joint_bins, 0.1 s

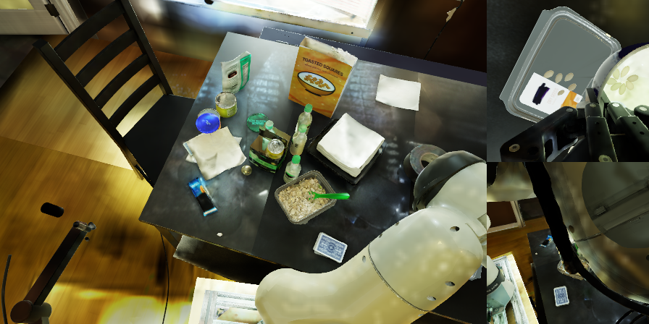R joints -42 42 -23 -100 23 125 -85, 293 -534 102, -3 20 -98, -15 97 20, 5. Camera 8 126 1035, 46 6 -89, 12 -99 0

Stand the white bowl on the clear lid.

124 133 128 136 128 125 127 0
